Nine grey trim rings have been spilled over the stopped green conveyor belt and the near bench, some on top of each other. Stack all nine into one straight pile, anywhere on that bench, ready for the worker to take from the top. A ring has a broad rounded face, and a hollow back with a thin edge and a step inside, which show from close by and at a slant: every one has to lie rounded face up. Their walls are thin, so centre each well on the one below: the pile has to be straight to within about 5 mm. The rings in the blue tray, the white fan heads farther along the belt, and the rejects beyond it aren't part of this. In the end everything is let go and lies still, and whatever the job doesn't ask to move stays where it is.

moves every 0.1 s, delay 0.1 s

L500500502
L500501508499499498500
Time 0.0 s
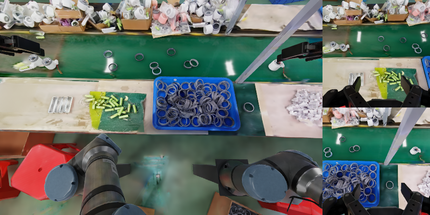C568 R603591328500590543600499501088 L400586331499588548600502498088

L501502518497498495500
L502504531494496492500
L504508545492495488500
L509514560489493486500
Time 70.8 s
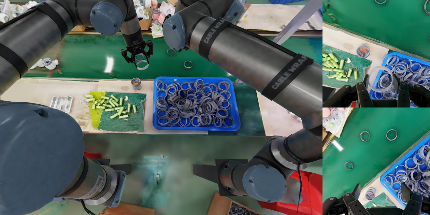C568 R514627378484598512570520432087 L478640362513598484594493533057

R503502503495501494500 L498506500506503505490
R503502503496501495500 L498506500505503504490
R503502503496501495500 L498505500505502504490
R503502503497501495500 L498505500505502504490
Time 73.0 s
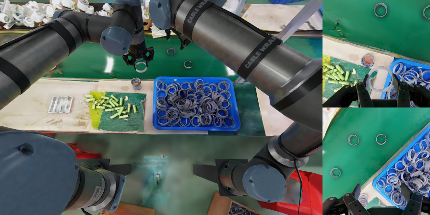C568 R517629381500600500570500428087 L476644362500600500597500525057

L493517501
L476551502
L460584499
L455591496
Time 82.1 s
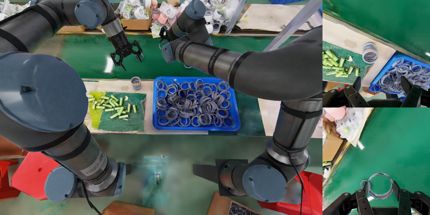C568 R503661414459586531563551442057 L466650366535585461587486548088

R467444460519496526490 L504459513475488480500
R468444460519495526490 L504459513475488480500
R468444460520495525490 L504459514475488481500
R468444460520495525490 L504459514474487481500
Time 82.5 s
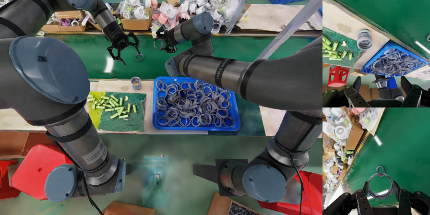C568 R495649404441569541552572454057 L467640369553568449579484560088

R468444459520496525490 L503459514474487481500
R468444459520496525490 L503459514474487481500
R468444459519496525490 L503459515475487481500
R468444459519496525490 L503459515475487481500
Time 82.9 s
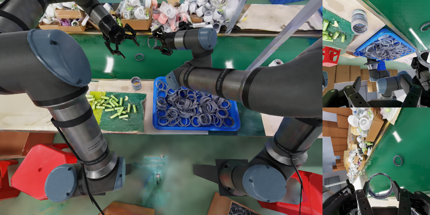C568 R487637395428548549537587469057 L468630372567547443569486571088

R469445459519495525490 L503459515475487481500
R469447459519495525490 L503459515475487480500
R469447459519495525490 L503459515475488480500
R469447459519496525490 L502460516475488480500
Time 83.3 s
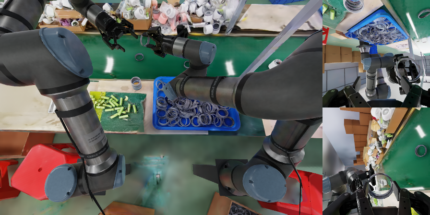C568 R479623386418524552519597485057 L469621375579523443560492580088

R477459468515497519490 L501469513481490485500
R485472478510498513490 L501479510487493490500
R492484487506499508490 L500488506492496495500
R496491494503499504490 L500494504496498498500
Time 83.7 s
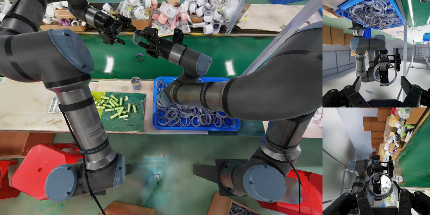C568 R473613378414503551503600498057 L470613378585502448552499585088

R498495497 L499497502
R499497499
R499498500
hold
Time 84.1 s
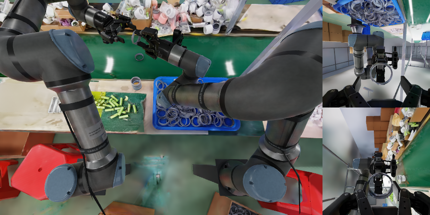C568 R473612377414500551500600500057 L470612378586500449551501586088

hold
hold
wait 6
L505500497500500500488
L510500496500500500488
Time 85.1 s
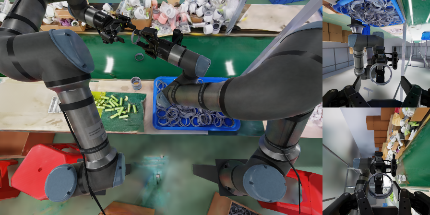C568 R473612377414500551500600500057 L470612378586500449551500586088

L514500494500500500488
L517499492
L515499493
L512499494
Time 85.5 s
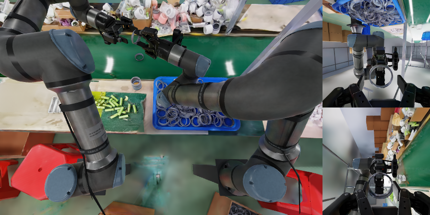C568 R473612377414500551500600500057 L472612377586500449551501586076

L508499496
L505499498
L503499499
L502499499
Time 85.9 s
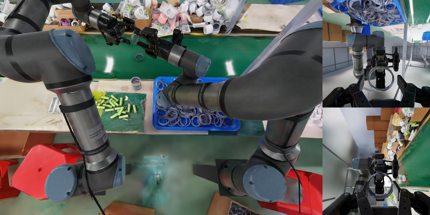C568 R473612377414500551500600500057 L474612376586500449551501586076

L501499500501500500460
L501499500500500500460
L500499500500500500460
hold
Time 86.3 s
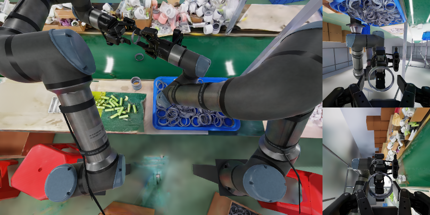C568 R473612377414500551500600500057 L475612376586500449551500586067

L499500500500500500460
L499500500500500500460
R500499500500500500519 L499500500500500500460
R500499500500500500519 L499500500500500500460
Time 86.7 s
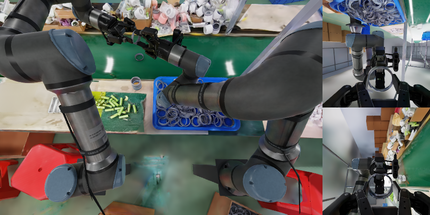C568 R473612377414500551500600500057 L475612376586500449551500586057

R500499499500500500519
R500500499500500500519
R505500497500500500513 L495500503
R509500494 L490500505
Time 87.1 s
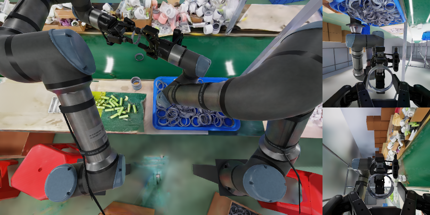C568 R473612377414500551500600500075 L475612376586500449551500586057

R513503496499499496512 L490505504504502502490
R517505499499497492512 L491512501507503505490
R518508503498495487512 L493518498510505507490
R519510505498494484512 L495521496512506509490
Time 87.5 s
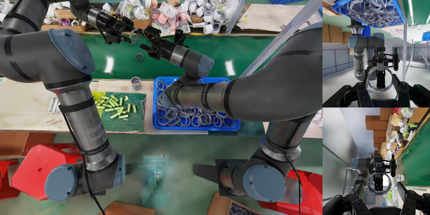C568 R475612376414503550503600500081 L473613377585503448552499585057

R519511506498493483500 L496522494513506510490
R520511507497493483500 L497522493514507511490
R520511507497493482500 L498523493514507511490
R520511507497493482500 L498523493515507511490
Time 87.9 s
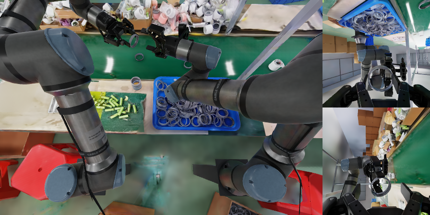C568 R480615377412516545517599498087 L472618375582515444557494582057

R520510508497493482500 L498523493515507511490
R520510507498493482500 L497523494515507511490
R520510507498493482500 L497523494514507511490
R520510507498493483500 L497523494514507511490
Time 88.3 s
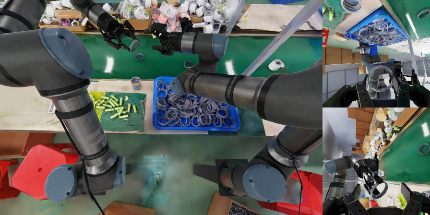C568 R484618379413530540532595497087 L471623374576529443562490578057

R520510507497493483500 L497523493514507511490
R520510508497493483500 L497522493514507511490
R520510508497493482500 L497522493515507511490
R520510508497493482500 L498522493515507511490
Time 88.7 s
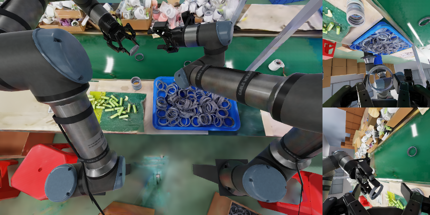C568 R489620381417543534545589497087 L470628372570543443568487572057

R520510507498492482500 L498523494515507511490
R520510507498492482500 L498523494515507511490
R520510507498492482500 L497523494514507511490
R520510507497493482500 L497523494514507511490
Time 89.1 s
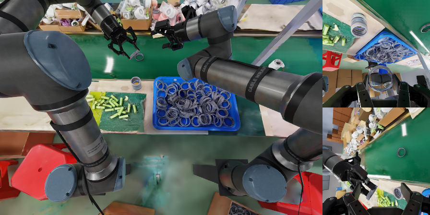C568 R494623383422556528558581499087 L469634371562556445573484566057

R521510508497493482500 L497522494514507511490
R521510508497493482500 L497522493515507511490
R521510508498493482500 L497522493515507511490
R521510508498493482500 L497522493515507512490
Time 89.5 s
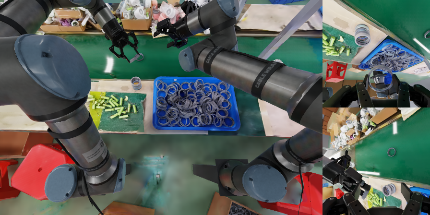C568 R499626384430568522570571501087 L468639369553568449578484560057

R521510508498493482500 L497522494515507512490
R521510508498493482500 L497522494514507511490
R521510508497493482500 L497522494514507511490
R521510508497493482500 L497522494514507511490
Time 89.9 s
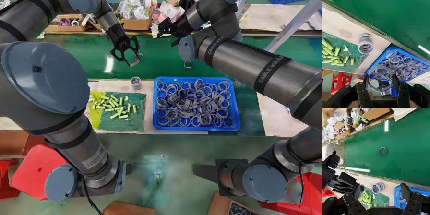C568 R503628386440578517580560504087 L467644367543578455583484553057

R521512508497493482500 L497522494515507511490
R521512508497493482500 L497522494515507511490
R521512508497493482500 L497522494515507511490
R521511508497493482500 L497522494515507511490
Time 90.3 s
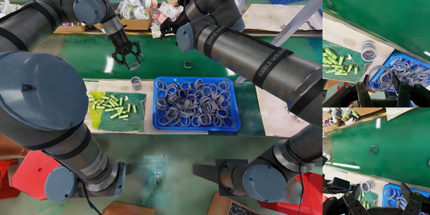C568 R508630388450586513587549507087 L467649366535586462587486547057

R520511508497493482500 L497522494514507511490
R519511507497493482500 L497522494514506511490
R515509506498494486500 L498517496511505508490
R514508505498495487500 L498516496510505508490
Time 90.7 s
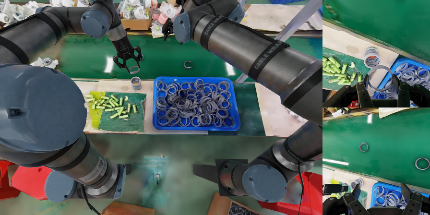C568 R514633390465593508593534512087 L466654365524593472591489540057

R513508505498495488500 L498515496510504507490
R512507505498496489500 L499514496509504507490
R512507505498496489500 L499513496509504507490
R511507505499496489500 L499513496508504506490
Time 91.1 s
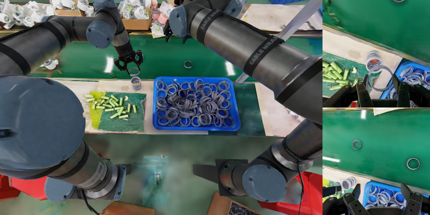C568 R517634391474596505596525515087 L465658364517596480593491535057

R510507505499496490500 L499512496508504506490
R509507504499496491500 L499511497507504505490
R508506504499496492500 L499510497507503505490
R508506503499497492500 L499510497506503505490
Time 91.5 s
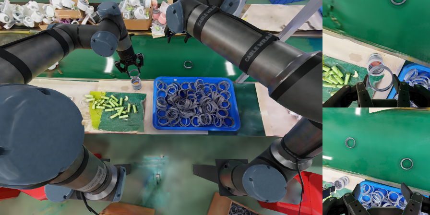C568 R520636392482598503597517518087 L465661363511598486595494532057

R507505503499497493500 L499509498506503504490
R507505503499497493500 L499508498505503504490
R506504503499498494500 L499507498505502504490
R505504503499498495500 L500507498504502503490
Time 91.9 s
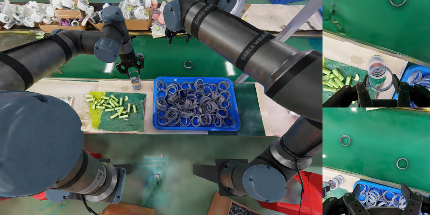C568 R522637393488599502597511520087 L464663363507599490595496529057

R504504502499498496500 L500506498503502503490
R503504502499498496500 L500505498503502502490
R503503502499498496500 L500505499503502502490
R503503502499499496500 L500505499503501502490
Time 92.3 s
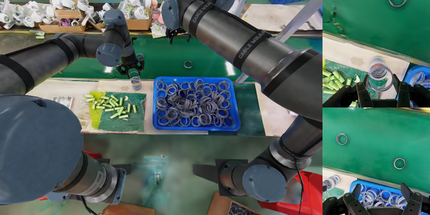C568 R523637393492600501597508522087 L464664362505600493596497528057

R503503502499499497500 L500505499503501502490
R503503502499499497500 L500504499503501502490
R503503502499499497500 L500504498503501502490
R503503502499498497500 L500504498502501502490
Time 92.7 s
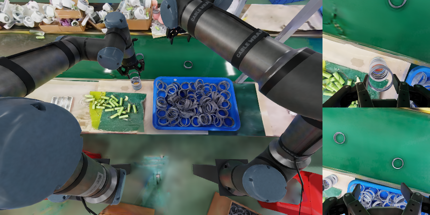C568 R524638393494600501597505522087 L464665362503600495596498527057

R503503501500498497500 L500504498502502502490
R503503501500498497500 L500505499502502502490
R502503501500499496500 L500505499503502502490
R502504502499499496500 L500505499503502502490
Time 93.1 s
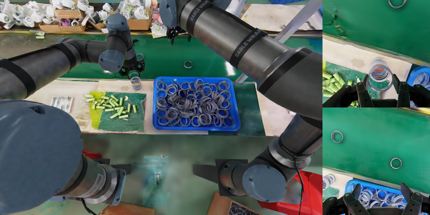C568 R525638394497600500597503524087 L464666362502600498597499526057

R501503502499499497500 L500504499
R501503501 L500503499
R500502501
hold
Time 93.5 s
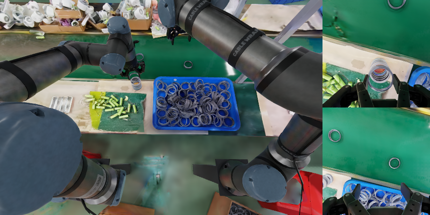C568 R525639394500600500597500524087 L463667362500600500597500524057

hold
hold
hold
hold
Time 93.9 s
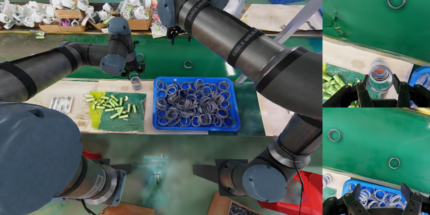C568 R525639394500600500597500525087 L463667361500600500597500524057

R505515505
R518549516
R537594526
R558632531
R552614525
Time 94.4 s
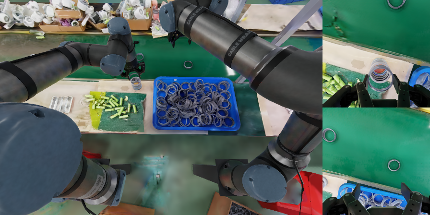C568 R529649397500600499597500525087 L463667361500600500597500524057

R558618518
R551596510
R538569506
R526545503
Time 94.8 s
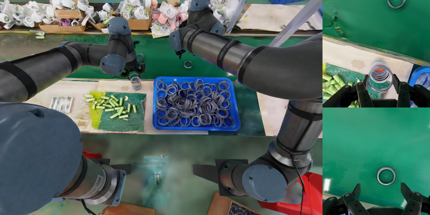C568 R541677403500600499597500525087 L464667361500600500597500524057

R515524501
R508512500
R505506500
R503503500
